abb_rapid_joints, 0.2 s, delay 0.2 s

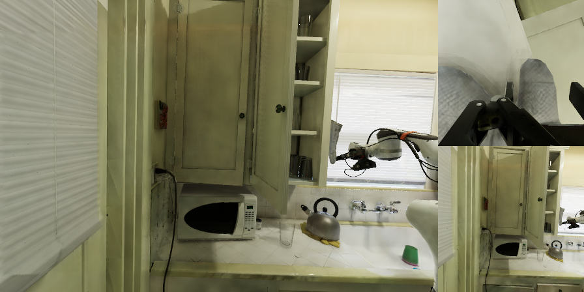R joints 84 -63 -95 -78 15 82 -70, 530 -243 514, 18 96 -22, -90 25 35, 65. Camera -161 809 606, 92 -39 -5, -38 -92 5
MoveAbsJ [84.3,-63.4,-94.6,-77.5,15.2,81.9,-70.4], vmax, fine, tool0;
g_MoveTo 65.2;

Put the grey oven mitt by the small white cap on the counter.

MoveAbsJ [81.9,-62.5,-93.3,-84.9,15.9,87.4,-71.5], vmax, fine, tool0;
g_MoveTo 66.2;
